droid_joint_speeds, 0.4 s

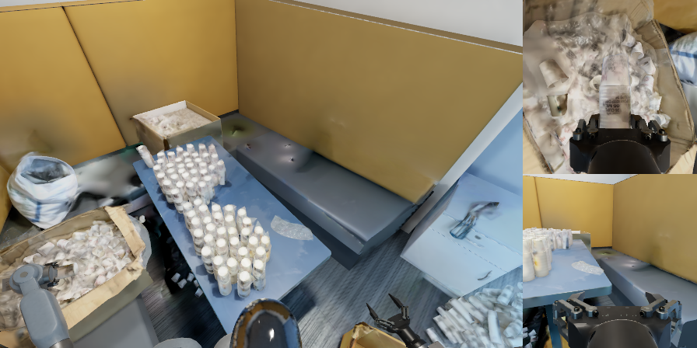R joints -94 71 101 117 29 -27 -76, 300 -439 434, 88 40 -26, 42 -91 2, 103. L joints 82 -21 -83 -60 -140 19 -67, 295 917 336, 36 41 -83, 80 32 51, 51. Camera -59 21 1431, 70 4 -71, 9 -100 4

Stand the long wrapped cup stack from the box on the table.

[0.00, 0.00, 0.00, 0.00, 0.00, 0.00, 0.00, 0.00, 0.19, -0.36, -0.27, -0.68, 0.27, 0.11, 0.18, 0.69]
